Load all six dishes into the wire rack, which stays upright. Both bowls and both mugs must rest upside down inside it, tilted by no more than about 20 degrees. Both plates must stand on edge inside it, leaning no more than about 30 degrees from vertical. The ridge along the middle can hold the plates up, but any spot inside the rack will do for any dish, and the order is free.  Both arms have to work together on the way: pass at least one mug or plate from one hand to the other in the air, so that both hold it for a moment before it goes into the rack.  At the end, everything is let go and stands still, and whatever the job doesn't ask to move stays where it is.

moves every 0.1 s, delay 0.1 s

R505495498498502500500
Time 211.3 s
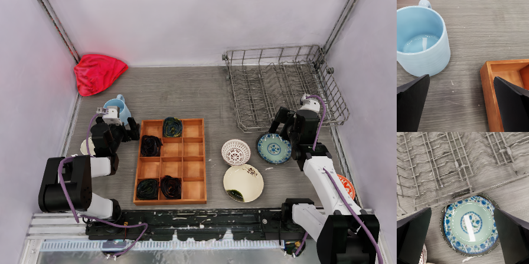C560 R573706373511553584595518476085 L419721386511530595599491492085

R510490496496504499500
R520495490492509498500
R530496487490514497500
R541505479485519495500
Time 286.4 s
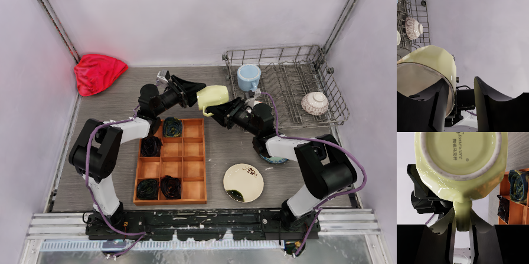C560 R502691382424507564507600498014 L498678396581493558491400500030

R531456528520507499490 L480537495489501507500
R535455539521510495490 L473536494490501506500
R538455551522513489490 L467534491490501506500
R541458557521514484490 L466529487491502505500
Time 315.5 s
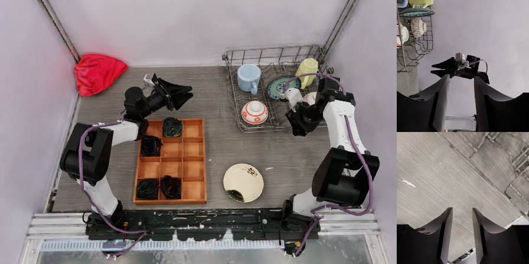C560 R580709367471590531572499570025 L486680394581494558491400502030

R472525443477526529500
R471524445477525529500
R470523448477525528500
R469521450476525527500
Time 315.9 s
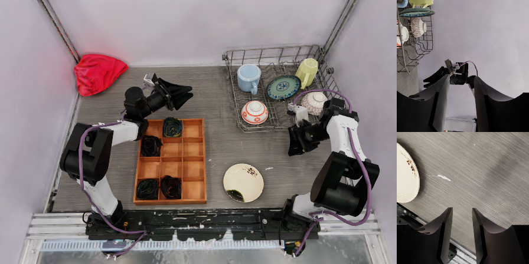C560 R577718351458588522584529547025 L486680394581494558491400502030

R467519452476525527500
R466515456476524526500
R466512459477523525500
R467507468481520522500
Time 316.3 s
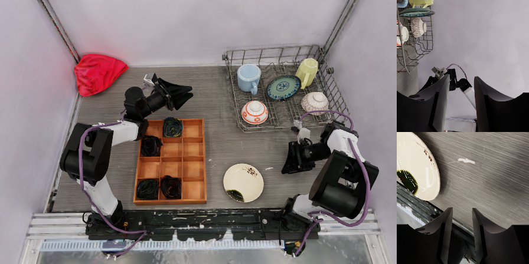C560 R571727336445582514583553517025 L486680394581494558491400502030

R469504474483517520500
R472503483487514517500
R475503490490511514500
R481501496493508511500
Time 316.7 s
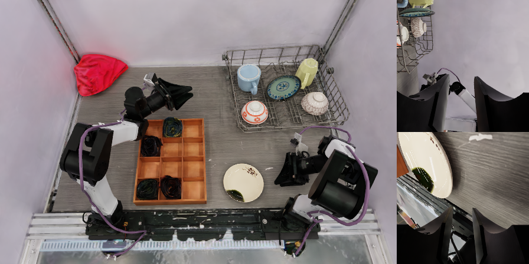C560 R564731327436576511577564497025 L486680394581494558491400502030

R487498499496506509500
R491496501497505508500
R491495500497504508500
R490495499496503508500
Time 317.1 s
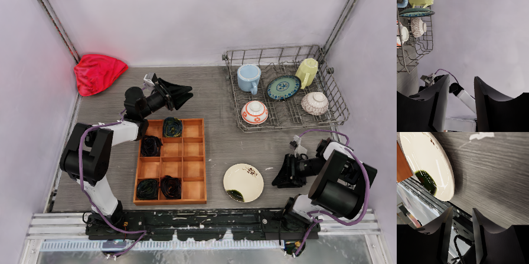C560 R562732327435575512575566493025 L486680394581494558491400502030

R490495498496503508500
R491495498497502507500
R493496498498501505500
R495496497498500503500
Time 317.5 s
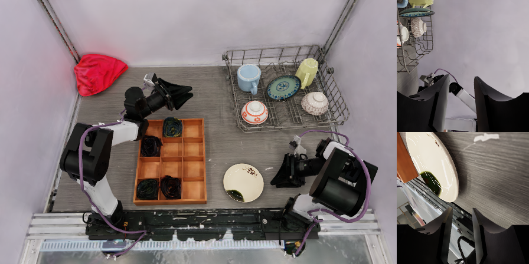C560 R561732327432572512572569491025 L486680394581494558491400502030

R497497497
R499499497
hold
hold
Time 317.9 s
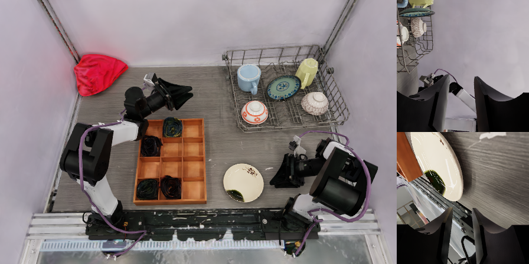C560 R560731326430571512570571489025 L486680394581494558491400502030

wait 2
R497505500
R492509501
R489513502
R488515505
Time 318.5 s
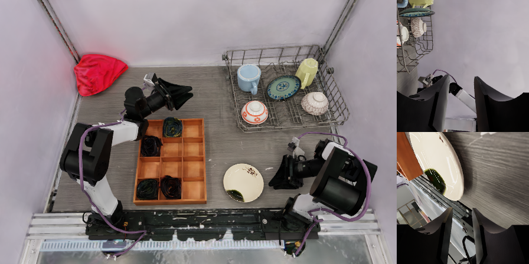C560 R558732325430571509569571488025 L486680394581494558491400502030

R490515509504502498500
R490516511505502498500
R494513512505502498500
R499511512505502498500
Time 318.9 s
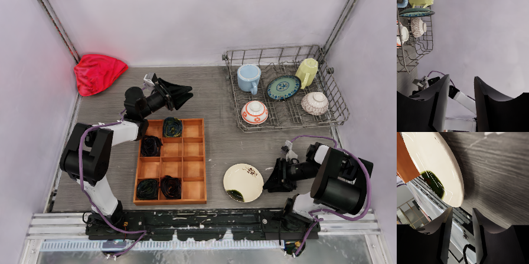C560 R554736324430571507569571487025 L486680394581494558491400502030

R502508512505502498500
R502506510505501499500
R499506508504501499500
R497505508504501499500
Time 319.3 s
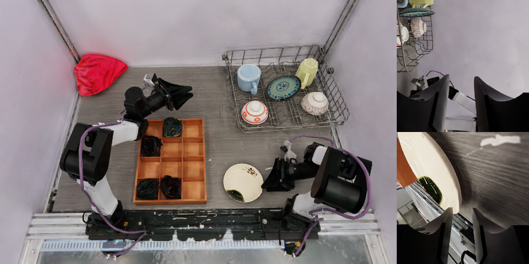C560 R554738325430571510570570487025 L486680394581494558491400502030

R494505507503500499500
R492504508504500499500
R495502509504501499500
R495502510505501499500
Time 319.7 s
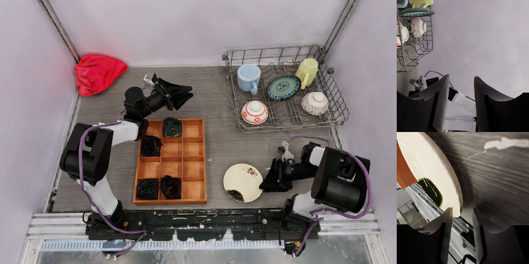C560 R551739325430571508570570486025 L486680394581494558491400502030

R495501511505501499500
R496501511506501499500
R496500510505501499500
R496500511506501499500
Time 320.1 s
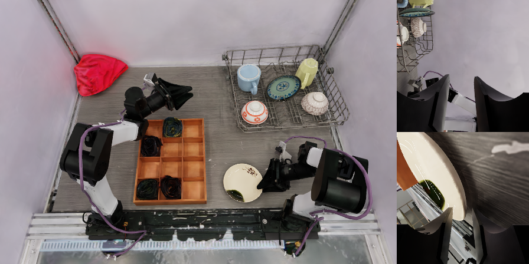C560 R550739325430571508570570486025 L486680394581494558491400502030

R497500510506500499500
R497500509506500499500
R499500509505501499500
R500500509505501499500
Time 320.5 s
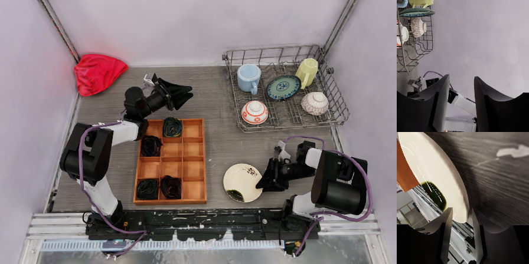C560 R549739325430571508570570486025 L486680394581494558491400502030

R500500509505500499500
R501500509506500499500
R501500508505500499474
R501500506504500499474
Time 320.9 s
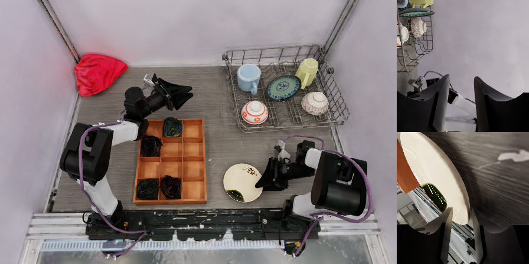C560 R548739326431571510570570487020 L486680394581494558491400502030

R500501503502500500485
hold
hold
hold
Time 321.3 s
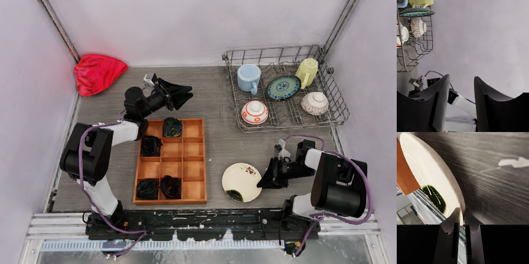C560 R548739327431571512570570488004 L486680394581494558491400502030

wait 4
R499489499500500501496
R497478500500500502496
R497463503501500503496
R497450505501500504496
R505445520509496500496
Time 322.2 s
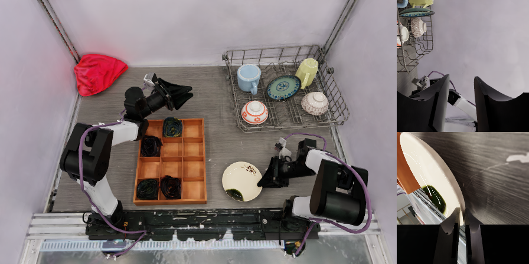C560 R549735328431571514571570490004 L486680394581494558491400502030

R511445529516492497496
R517448538523488494496
R522452541526486491496
R525453542528485488496
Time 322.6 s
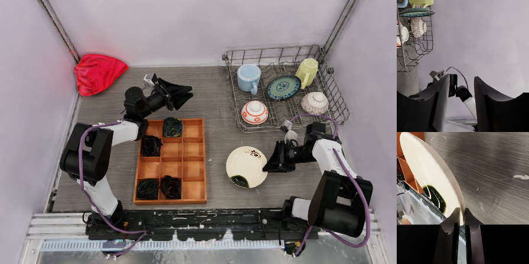C560 R552720339434571523574566509004 L486680394581494558491400502030

R526453543529484486496
R528451545529484484496
R529449546530484484496
R530446547530484483496
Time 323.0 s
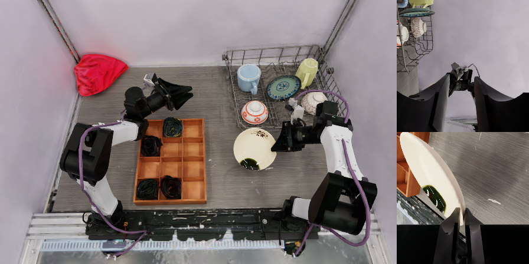C560 R559706353438571535578549539004 L486680394581494558491400502030

R531444547530485482496
R530444547530484481496
R530444547530484481496
R531449549530483480496
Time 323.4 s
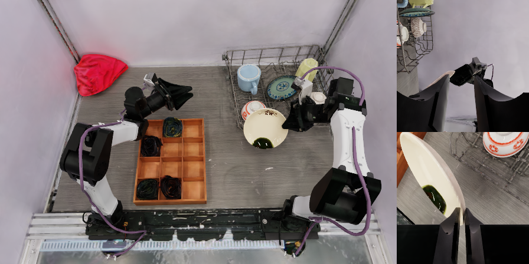C560 R566689368443568547576522561004 L486680394581494558491400502030

R532453550530483479496
R534463553529482477496
R535470555528482476496
R538482559527482474496
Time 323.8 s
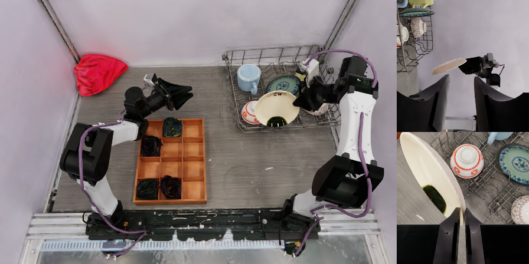C560 R574678383446564555565490575004 L486680394581494558491400502030

R541490562527482472496
R542500560526483471496
R542505557524485471496
R537507547521488475496
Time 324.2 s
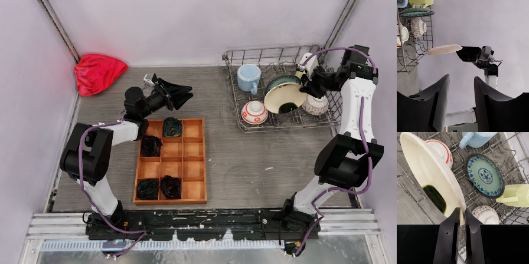C560 R582682398448564557546465582004 L486680394581494558491400502030

R532506539518491479496
R526503529516495484496
R521503521512497488496
R516506513508499491496
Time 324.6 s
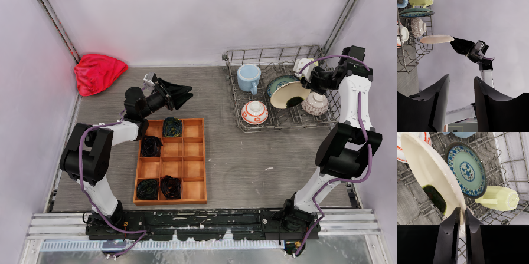C560 R588688407452565559532450581004 L486680394581494558491400502030

R514507510506500493496
R513503508505501494496
R512498508505501495496
R512494508505502496496
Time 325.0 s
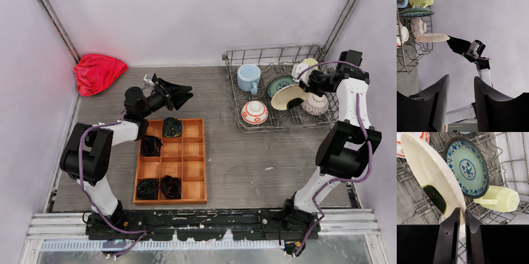C560 R588692408453566559528448581004 L486680394581494558491400502030

R512493508505502496496
R511493507504502496496
R511494506504502496496
R510494506503502497496
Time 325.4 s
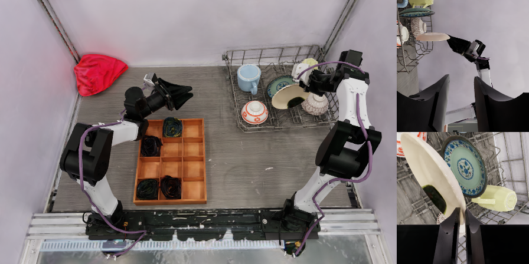C560 R589692408454565560528446580004 L486680394581494558491400502030

R508495505503501498496
R505496503
R502496503
R500496502
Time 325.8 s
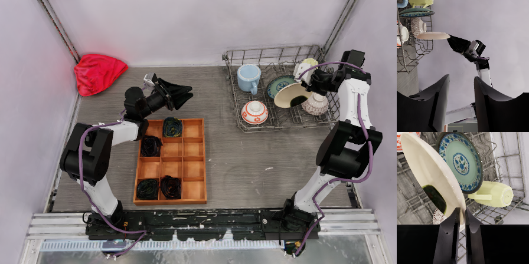C560 R591691409456565562528444578004 L486680394581494558491400502030

R499497502
R499496502
R499496501
R499496501
R499497500
R499498500
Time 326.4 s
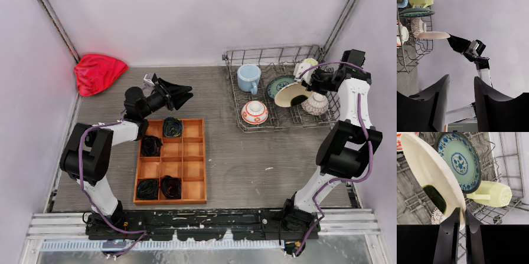C560 R592691410456565562528444578004 L486680394581494558491400502030

R499498500
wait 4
R499503498500502500496
R499506498500503500496
R499509497501505500496
